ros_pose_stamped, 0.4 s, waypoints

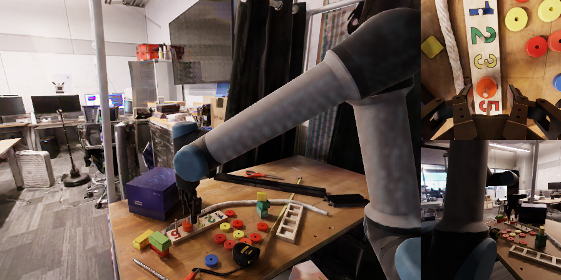R 546 115 68, 0 0 -100, -97 23 0, 49. Camera 48 473 471, 71 -66 -24, -68 -73 -3
pose: {position: {x: 0.5460, y: 0.1148, z: 0.0679}, orientation: {x: 0.620, y: -0.785, z: 0.000, w: 0.003}}
gripper: {position: 0.0494}

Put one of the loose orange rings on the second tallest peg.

pose: {position: {x: 0.4648, y: 0.0893, z: 0.0857}, orientation: {x: 0.321, y: -0.947, z: 0.001, w: 0.001}}
gripper: {position: 0.0454}
